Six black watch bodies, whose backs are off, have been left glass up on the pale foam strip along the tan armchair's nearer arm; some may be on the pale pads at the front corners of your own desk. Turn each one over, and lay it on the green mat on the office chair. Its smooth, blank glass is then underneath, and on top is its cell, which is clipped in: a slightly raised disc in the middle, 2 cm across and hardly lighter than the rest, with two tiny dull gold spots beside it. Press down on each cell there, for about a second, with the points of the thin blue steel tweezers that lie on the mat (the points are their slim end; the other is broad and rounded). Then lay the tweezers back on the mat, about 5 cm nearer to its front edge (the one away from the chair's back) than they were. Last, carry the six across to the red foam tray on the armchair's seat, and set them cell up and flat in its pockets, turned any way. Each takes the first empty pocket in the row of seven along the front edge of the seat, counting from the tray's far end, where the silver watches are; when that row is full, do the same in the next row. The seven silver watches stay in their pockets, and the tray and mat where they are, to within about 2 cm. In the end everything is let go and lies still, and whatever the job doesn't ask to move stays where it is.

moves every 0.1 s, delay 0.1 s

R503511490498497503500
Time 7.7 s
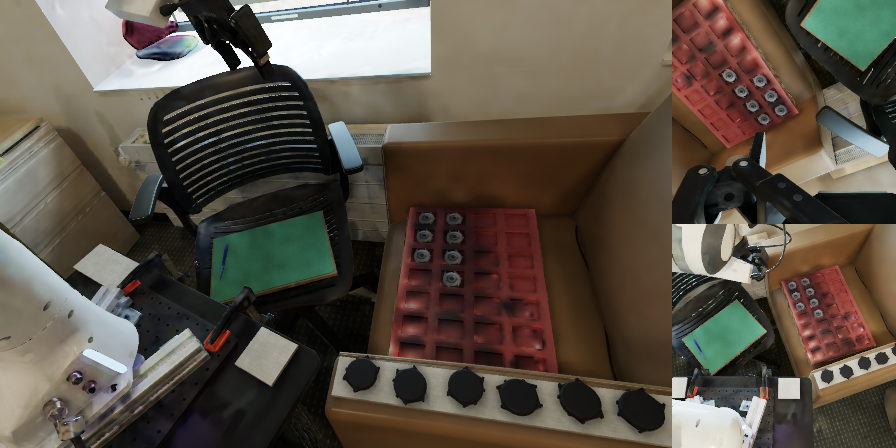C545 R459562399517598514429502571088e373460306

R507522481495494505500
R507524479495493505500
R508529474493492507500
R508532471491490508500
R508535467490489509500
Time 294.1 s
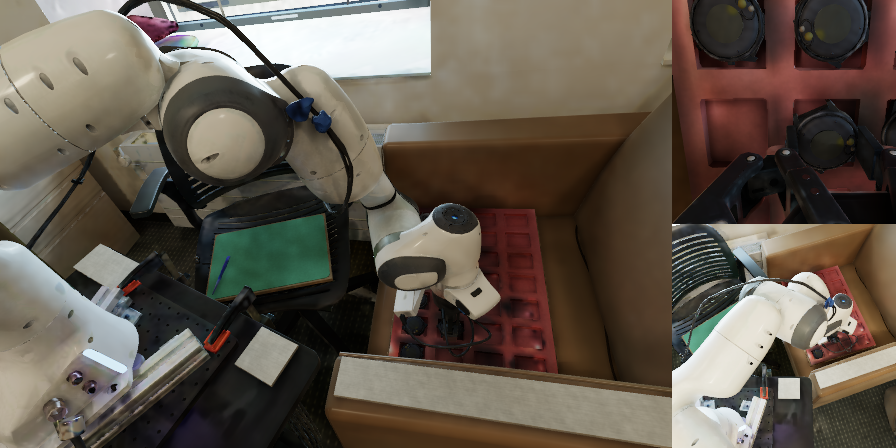C545 R527703361499600500523500597046e459547349

hold
hold
hold
R500499500500500500514
R500499500500500500511
R500499500500500500511
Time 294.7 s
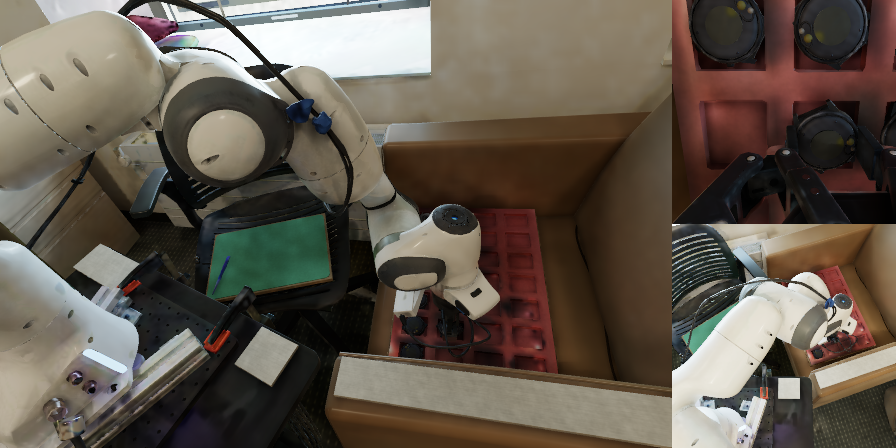C545 R527704361499600500523500597049e459547349

R500499500500500500505
R500487500
R500475500
R501453504500500500513
R499432507499500500513
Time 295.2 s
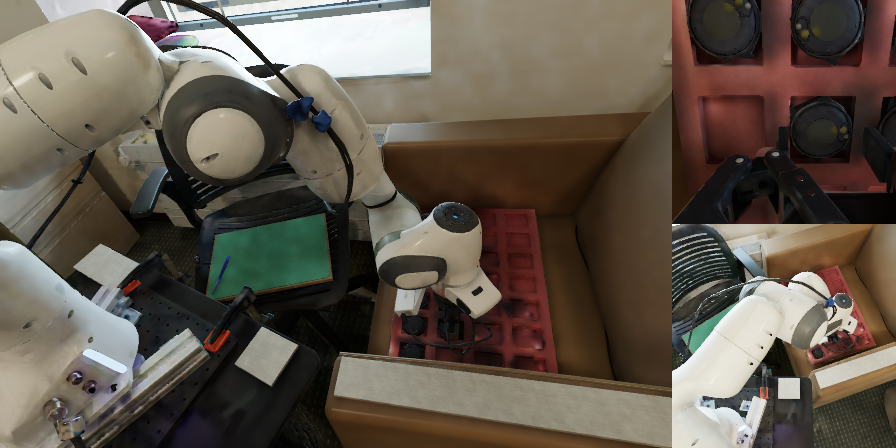C545 R529701362500600501523499597059e459543350

R497419515499500501520
R493412521499500502511
R490414524498500502518
R488419522497501502509
R485443512496502502508
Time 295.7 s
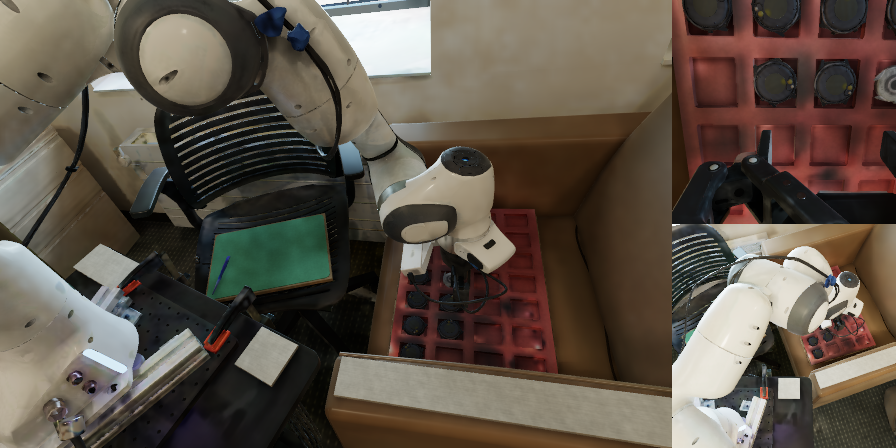C545 R534674372502600503521497598088e457527352

R484466502496502502500
R484484494497503502500
R486494490497503501500
R489496490497503501500
R491495493498503501500
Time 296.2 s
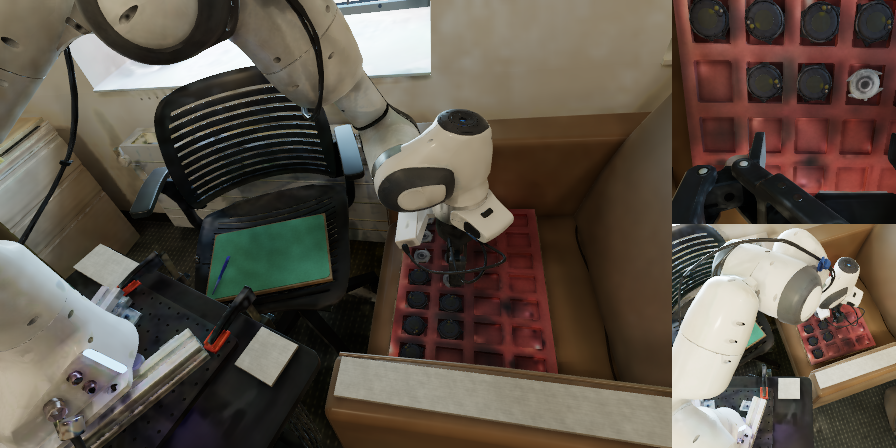C545 R531668373500600502521498598088e454518354

R494493497
R496493500
R498494501
R499497501
hold
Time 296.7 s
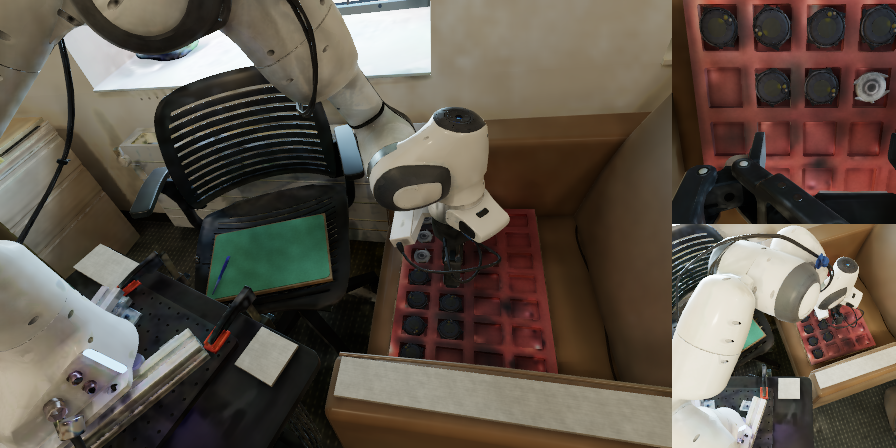C545 R530665372499600500523500597088e453516355

hold
R501502499
R501502500
R501502500
R501502500
R501502500
R501502500
R501502500
R501502500
R501502500
R501502500
R501502500
R502502500
R502502501
R502501501
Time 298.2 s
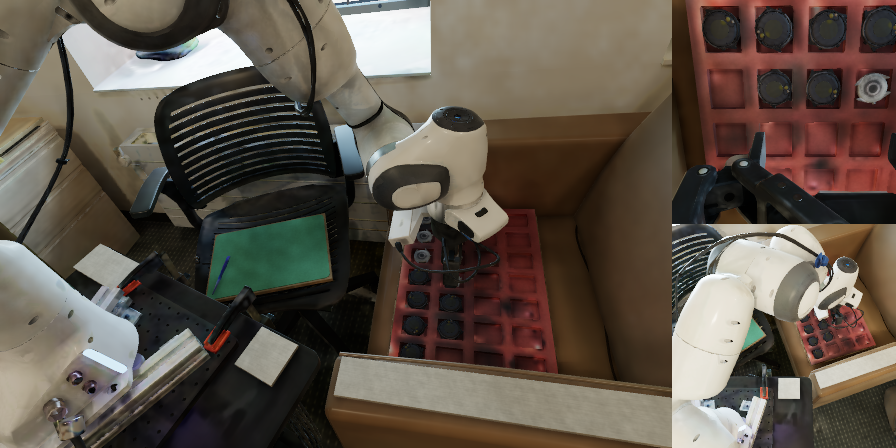C545 R529666372499600500523500597088e453515355

R502501502
R502500502
R502500502
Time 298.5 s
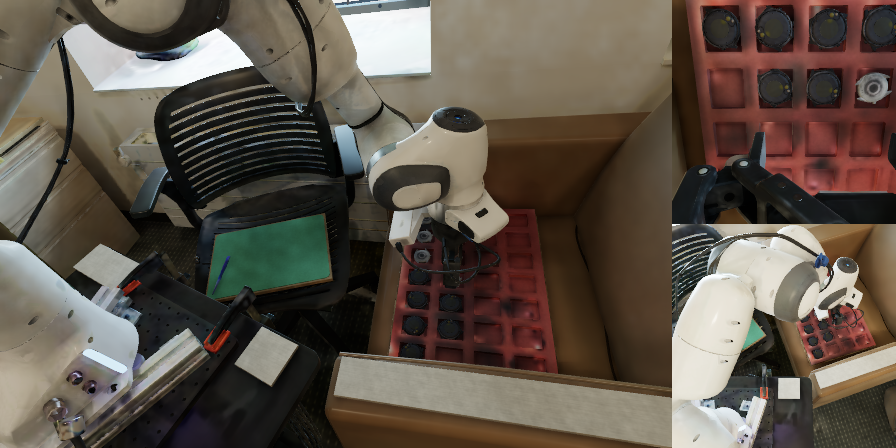C545 R529666372499600500523500597088e453516355

done
